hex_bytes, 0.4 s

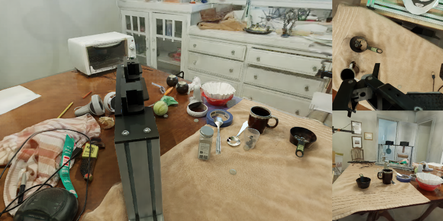R 401 72 392, 23 97 2, -28 9 -96, 88. Camera 499, 0 52 86, 100 1 0

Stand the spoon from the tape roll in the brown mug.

68471192F75485D9617F1
